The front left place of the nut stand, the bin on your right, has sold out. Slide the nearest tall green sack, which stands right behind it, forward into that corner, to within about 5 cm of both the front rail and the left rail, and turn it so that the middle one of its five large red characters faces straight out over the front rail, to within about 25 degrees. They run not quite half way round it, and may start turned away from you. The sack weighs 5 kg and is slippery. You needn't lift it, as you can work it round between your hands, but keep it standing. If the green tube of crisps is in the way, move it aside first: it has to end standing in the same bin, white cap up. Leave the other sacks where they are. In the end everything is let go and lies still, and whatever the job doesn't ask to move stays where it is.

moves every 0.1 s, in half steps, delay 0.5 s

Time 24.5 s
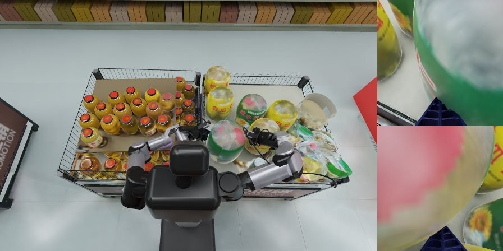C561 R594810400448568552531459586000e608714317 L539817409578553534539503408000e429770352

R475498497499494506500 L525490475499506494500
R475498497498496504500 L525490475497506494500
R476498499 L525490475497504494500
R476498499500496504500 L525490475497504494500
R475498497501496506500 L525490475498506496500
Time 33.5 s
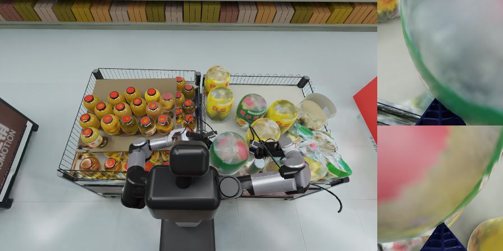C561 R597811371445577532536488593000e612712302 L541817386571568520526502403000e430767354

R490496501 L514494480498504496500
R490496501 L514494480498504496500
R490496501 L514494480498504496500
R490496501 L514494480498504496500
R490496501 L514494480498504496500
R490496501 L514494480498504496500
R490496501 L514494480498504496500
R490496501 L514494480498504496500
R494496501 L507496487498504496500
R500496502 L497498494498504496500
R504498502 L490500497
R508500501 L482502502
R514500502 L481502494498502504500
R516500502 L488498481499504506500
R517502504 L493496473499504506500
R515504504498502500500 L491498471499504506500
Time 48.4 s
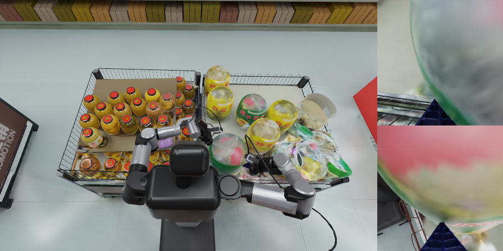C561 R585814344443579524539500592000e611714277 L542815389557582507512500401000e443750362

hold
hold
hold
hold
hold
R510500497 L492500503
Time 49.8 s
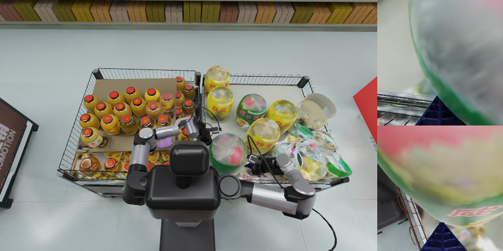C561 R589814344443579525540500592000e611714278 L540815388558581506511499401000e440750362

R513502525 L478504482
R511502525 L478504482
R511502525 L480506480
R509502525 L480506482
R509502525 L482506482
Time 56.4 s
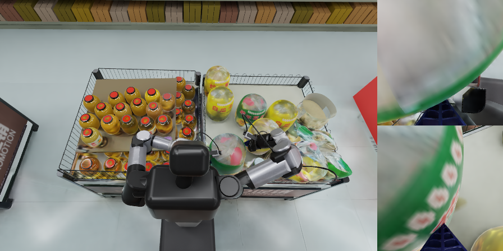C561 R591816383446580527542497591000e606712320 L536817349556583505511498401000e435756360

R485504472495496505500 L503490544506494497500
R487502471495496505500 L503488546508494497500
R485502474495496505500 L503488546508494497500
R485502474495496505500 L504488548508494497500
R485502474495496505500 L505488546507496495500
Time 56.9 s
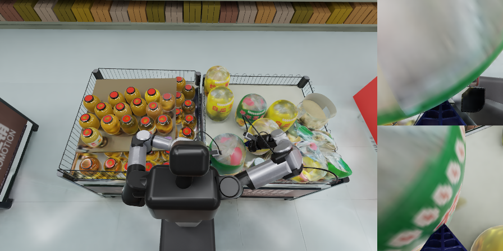C561 R591816382446579528542497591000e607711319 L536817350556583503509497400000e435755360

R485502474496494504500 L505486546507496495500
R485502474496494504500 L505486546505494495500
R485502476495496505500 L507484543505494495500
R485502476495496505500 L509484543507496495500
R485502476495496505500 L509484541507496495500
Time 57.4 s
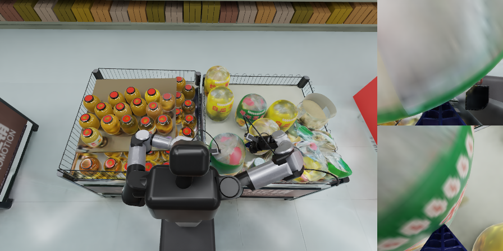C561 R592815380446580528542497591000e607711317 L535817352555583503509497400000e434754360

R483500474495496505500 L511484541505496495500
R483500474496496504500 L511484541505496495500
R483500476496496504500 L511482541507496493500
R483502478496496504500 L513482541507496493500
R481500478495496505500 L515482539505498493500
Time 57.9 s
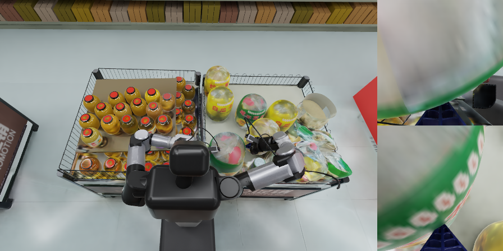C561 R593815378446580528542497591000e608711315 L534817355555584504510498401000e433754361

R481500478495494505500 L515482539505498493500
R481500476497494506500 L517480538505496493500
R481500476497496506500 L516480536505496493500
R481500476495496507500 L518480534505498493500
R479500476495496505500 L518480532505498491500
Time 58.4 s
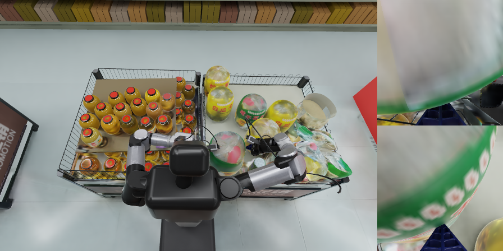C561 R594815376447580528542497591000e609710313 L533817359554584504510498401000e432753361

R479498476496496504500 L518480534505498491500
R479498478497496506500 L518480532505498491500
R480498480497496506500 L520478530505498491500
R479498478497496506500 L520478530505500493500
R479498478497496506500 L522478530505500493500
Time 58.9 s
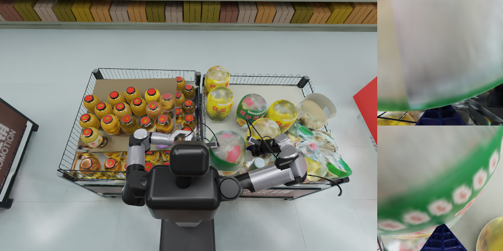C561 R595815374446580527542497591000e609710311 L533816363554584504511498401000e432752361

R480498480496496504500 L521478526503498492500
R480496480496496504500 L523478522503498492500
R478496482497496506500 L523480522503500492500
R480496482497496506500 L524480519503502492500
R480496482497496506500 L524480519503500492500
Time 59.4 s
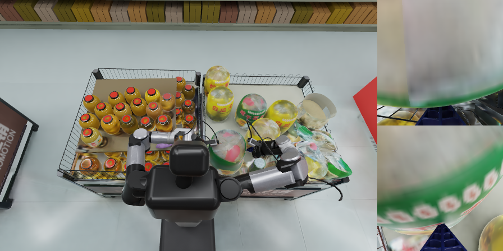C561 R595815371446580527542497591000e610710308 L533816367554584505511499401000e432751361

R480496482496496504500 L524478519503500492500
R480496482496496504500 L524478517503500492500
R480496482499498506500 L526480515503500492500
R482496488 L526480515503502492500
R485494492 L526480513503502492500
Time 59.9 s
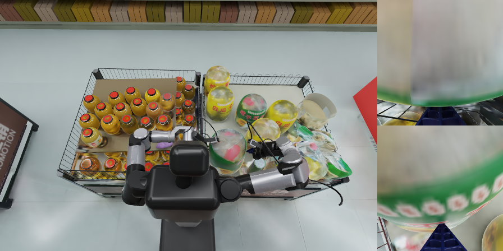C561 R595814369446580527541497591000e611711306 L533816371554584506512499401000e433751362

R487494493 L526480513501500492500
R489494495 L528480513501500492500
R491494495 L526480513503500494500
R491492495 L525480511503502494500
R491494495 L523482509501502494500
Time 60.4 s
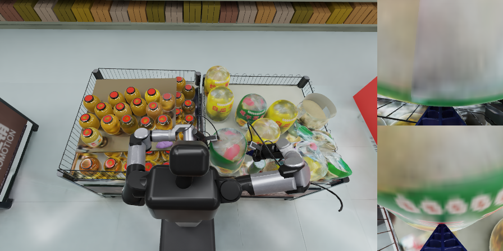C561 R594814365445579525541500591000e612711302 L534816374554584506512500401000e434751362

R493494495 L521484510501500492500
R495494495 L521484512501500494500
R495494495 L521484512501502494500
R495496495 L520486512501500494500
R495496495 L520486512
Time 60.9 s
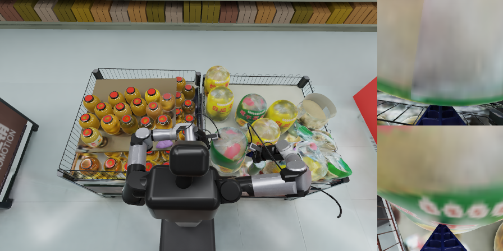C561 R593814362444579525540500592000e612712298 L536815377554584507512500401000e436750362

R497496492 L520486514
R497498492 L518488514
R497498492 L518488514
R499498492 L518488514
R499498490 L516488512
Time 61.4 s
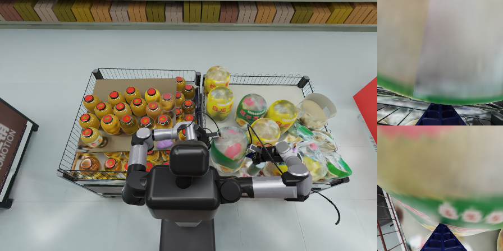C561 R592813360444579525540500592000e613713294 L538814379555583506512500401000e437750362

R501500490 L516490512
R501500492 L516490514
R501498492 L516490514
R501498490 L516490514
R499500492 L516490512
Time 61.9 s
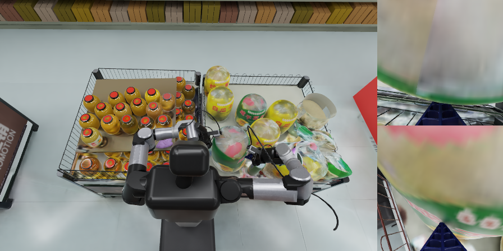C561 R590813358443579525540500592000e613714291 L539814382555583506512500401000e439750362

R499500492 L516490512
R501498492 L516490512
R501498492 L516492512
R499500494 L516492512
R499500494 L515492510
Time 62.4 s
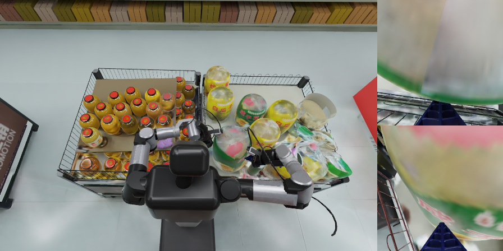C561 R590812355443579525540500592000e613715287 L541814384556583506512500401000e442749362

R502500496 L511492507
R504500498 L511492507
R504500498 L513492507
R502500496 L513492507
R504500498 L509494505
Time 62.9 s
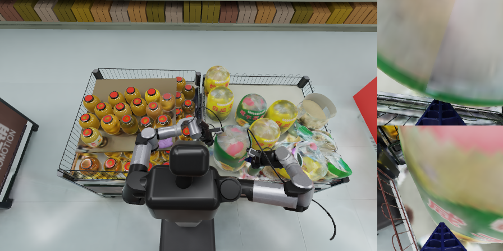C561 R588812353443578524540500592000e613715284 L543813387556583507512500401000e444749362

R508502499 L505494505e500488504
R510502501 L503496506e498486504
R510502501 L501496508
R510502501 L499496508
R510502501 L497498508
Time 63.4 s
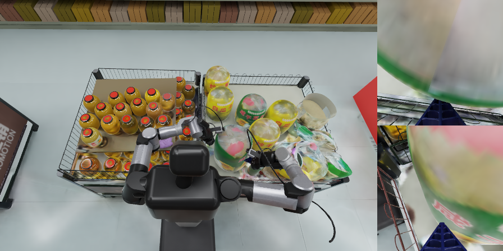C561 R588812352443578525540500592000e613716283 L544813388556583507512500401000e445749361

R510502501 L495500509
R510502503 L493502507
R508502501 L491502509
R508502501 L491504507
R506502501 L493502507
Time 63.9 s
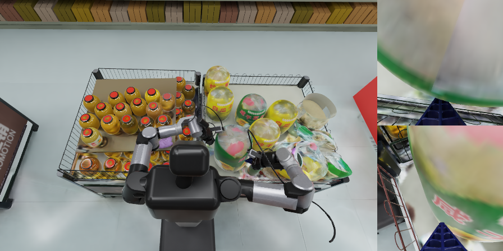C561 R589812351443579525540500592000e613716283 L544813389557582507512500401000e445747362

R504500504 L495502505
R504500504 L495502505
R504500504 L495502505
R504500502 L495502505
L496502502
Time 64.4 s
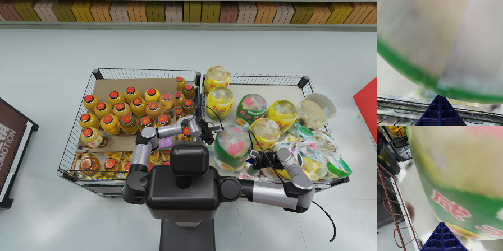C561 R591813351443579524540500592000e613716283 L544813389557582507512500401000e444747362

hold
hold
hold
hold
hold
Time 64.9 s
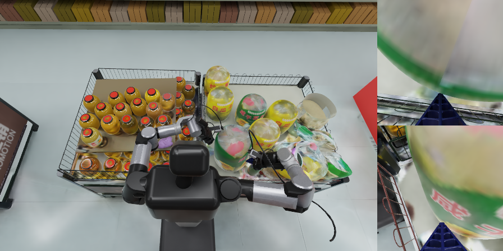C561 R591813351443579525540500592000e613716284 L543813390557582507512500401000e444747362

R503500510500498498500 L496500500
R504500518502498498500 L494500501
R509498521506496497500 L492500501
R518500518506494497500 L492500499
R520500520506494497500 L492500497
R520500518504496498500 L493502495
R520500516504496498500 L497502492
R520500518505494495500 L499504490
R518500518505494495500 L501504490
R516498520506496497500 L501504492
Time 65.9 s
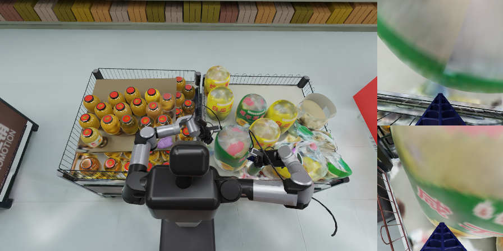C561 R593813355444579526537496593000e613715287 L541813390557582507512500401000e442748362

R519500522504496498500 L501502492
R519500522504496498500 L499502492
R519500522505494495500 L501502492
R516502520504494496500 L501504492
R514502520504496498500 L501504492
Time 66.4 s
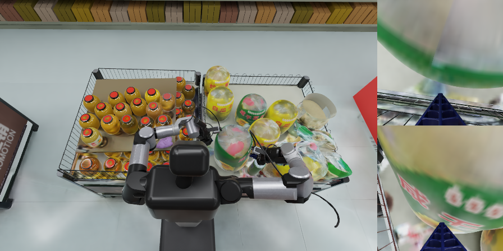C561 R599813361446579527532490594000e613714294 L540814388557582507512500401000e441748362

R514502520504496498500 L501504492
R512502521504496496500 L501502492
R509500523504496498500 L501502492
R509498525504496498500 L501502492
R509500523504496498500 L501504492
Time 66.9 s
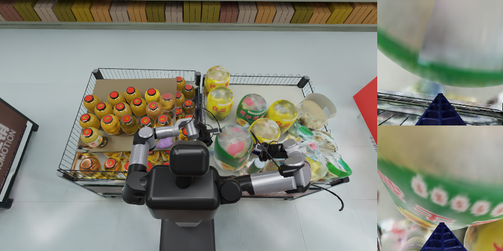C561 R603812367446579529528484595000e611711303 L540815386557582507512500401000e440748362

R507498525504496498500 L501504492
R505498526504496498500 L501504492
R503498528506494497500 L501502492
R503498526504494498500 L501502492
R503498526504496498500 L501502492
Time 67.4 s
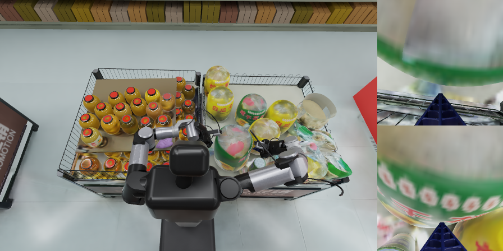C561 R606812374448579531524479595000e609711311 L540815384557582507512500401000e440749362

R501498528504496498500 L503504492
R501498526504496498500 L503502492
R499498528506496497500 L505502491
R499498526506496497500 L505502491
R497498527504494498500 L507502493
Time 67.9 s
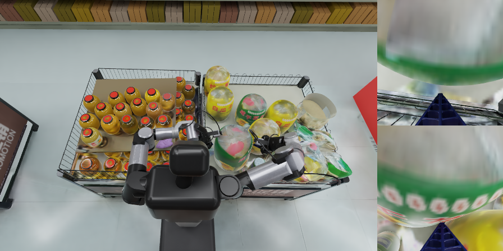C561 R608812380448580532520475595000e608712317 L540816382557582507512500401000e439749362

R495498529504494498500 L507500493
R493498529506494497500 L507500495
R493498525506496497500 L508500497
R493500525504496498500 L508498497
R494500517 L506498499
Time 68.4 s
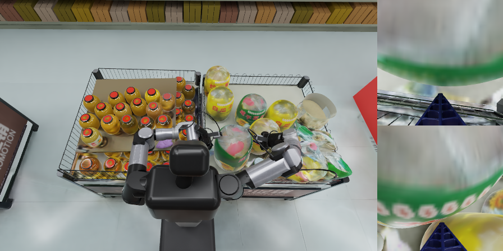C561 R608811387449579534515470594000e606714322 L541816381557582507512500401000e439749362

R492500515504496500500 L506500499
R492498515 L506500499
R490498517504498500500 L506498499
R492500515504496498500 L506498499e506488503
R489500513 L504498500
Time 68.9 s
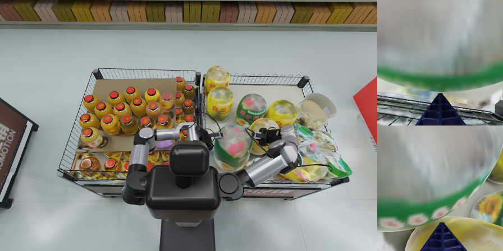C561 R607811394450579535510466593000e605716326 L542817380557582507512500401000e440750362

R489500513502498500500 L502500502
R493498513504498500500 L502500502
R491500509 L504498500
R489500505502498498500 L506498499
R486500504 L506498499
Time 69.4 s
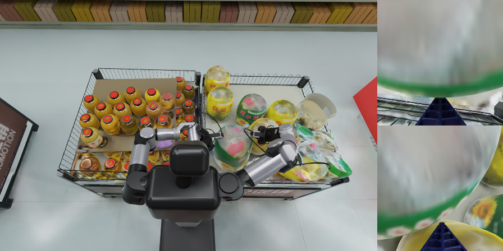C561 R606810397450579536508463592000e604716327 L543816379557582507512500401000e441749362

R488500503
R494502501
R494500499 L502500500
R492500497 L504500500
R491500495
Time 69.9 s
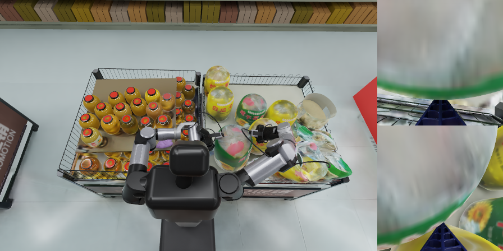C561 R604810400451579537506460592000e603716328 L543816380557582507512500401000e442748362

R491502495 L504498500
R491502495 L504498500
R491502495 L504498500
R489502493 L506498499
R487502493 L506498499
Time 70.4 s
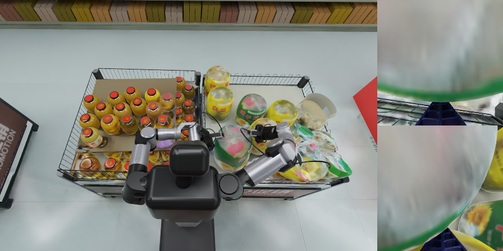C561 R602810401451579537505460592000e603715328 L544816380557582507512500401000e442748362

R485502492 L508498497
R483502490 L508498497
R480502488 L508496497
R481504490498496504500 L508496497
R481504490496496504500 L508496497
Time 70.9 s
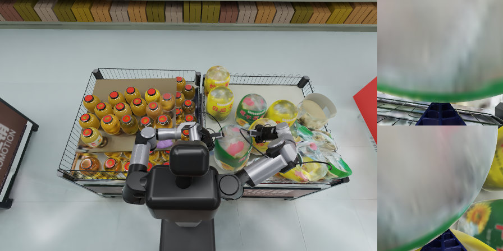C561 R602810400452579538506460591000e604714327 L544817380556582507513500401000e443748362

R481504490496496504500 L508496497e504490502
R481504490496494504500 L508496497e504490502
R481504490496494504500 L508496497
R483504490496496504500 L508496497
R483504490 L508496497
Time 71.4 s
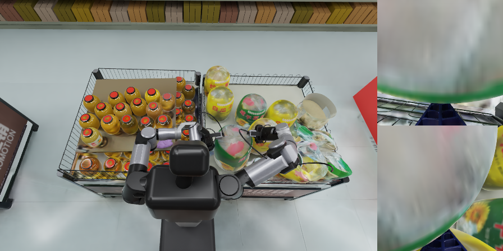C561 R602810400453579539506459591000e604713326 L544817380556582507513500401000e443748362

R481504490 L508496497
R481504490 L508496497
R483504490 L508496497
R483504490 L508496497
R481504490 L508496497
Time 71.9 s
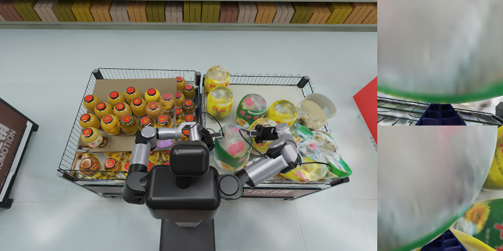C561 R602810400452579539506459591000e604713326 L544817380556583507513500401000e443747362

R481504490 L508496497
R483504490 L508496497
R475504491 L514492498
R467504492 L518488500
R468506488496496504500 L514488502
R472506483496496504500 L512490503
R473506479495496507500 L509490505
R475508473493496507500 L505490509
R474508471491496509500 L505490509
R474508471491496509500 L505492507
R474508471491498507500 L505494507
R474508471491498507500 L505494507
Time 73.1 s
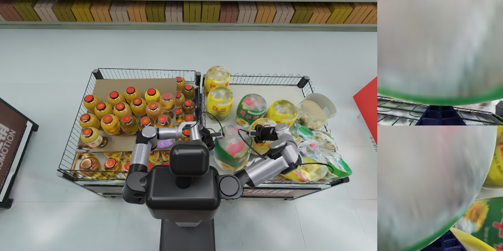C561 R602810401454579540507458590000e604712325 L544817380555583507512500401000e444746362

R475508473491496507500 L505494505
R475506473491496507500 L505494505
R474506471491496509500 L505494505
R474506471491498509500 L505494505
R475506473491498509500 L504494504
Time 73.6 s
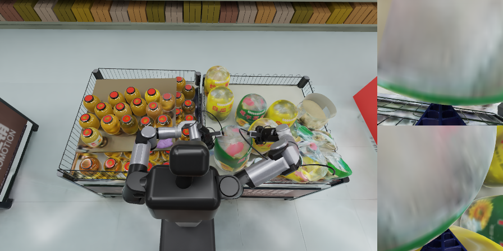C561 R602810398454579539510460591000e605712323 L543816382556583507512500401000e443746362

R475506473491496507500 L504494504
R475506473491496507500 L505494505
R474506471493498507500 L505494505
R474504471493498507500 L504494504
R475504475491498507500 L504494504
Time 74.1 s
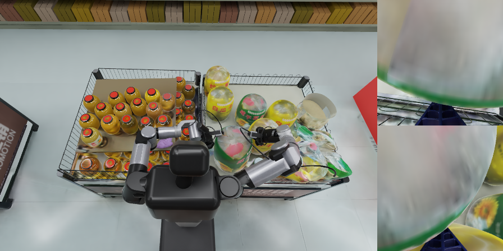C561 R603810396453579538513463592000e605711322 L543816383556582507512500401000e443746362

R475504477491496509500 L504494504
R475504475493496509500 L504494504
R475504475493498507500 L504494502e502488502
R475504475493498507500 L504494504e504488502
R475504477493498507500 L506496503
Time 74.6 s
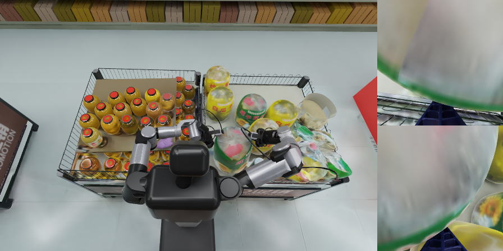C561 R603810393453580537516466593000e606710321 L543816385556582507512500401000e443746362

R477504477493498507500 L506496503
R477504475493498507500 L506496501
R477502475491498507500 L506496499
R477502477491498507500 L506496499
R477502477493498507500 L506496501
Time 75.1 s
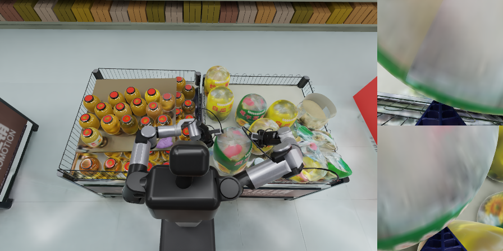C561 R602810390452580536518469593000e606710319 L543815385556582507513500401000e443745363

R477502477493498507500 L506496501
R477502477493498509500 L506496501
R475502475493498509500 L506496499
R475502473493498507500 L506496499
R475502475493498507500 L506496499
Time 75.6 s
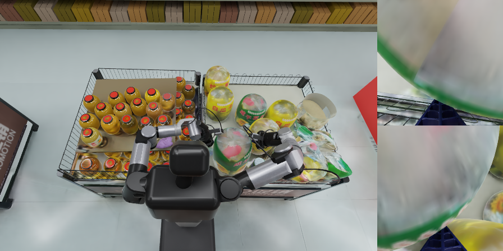C561 R602810387451580534521473594000e606709318 L543815386556582507513500401000e443745363

R475502477493498507500 L508496499
R475502475493498507500 L508496501
R475502475493498509500 L506496501
R473502475493498509500 L506496499
R473502475491498509500 L506496499
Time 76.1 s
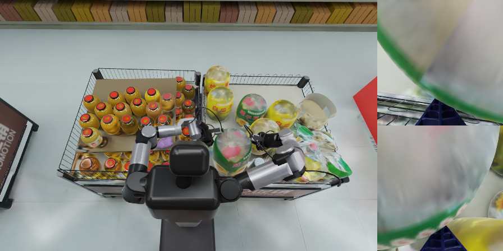C561 R602809385451580534524475594000e607709316 L543815387556582507513500401000e444745363

R473502473491496509500 L506496499
R473502473491496507500 L506496501
R473500473493498507500 L508496499
R471500475493498509500 L508496499
R471500477493498509500 L508496499
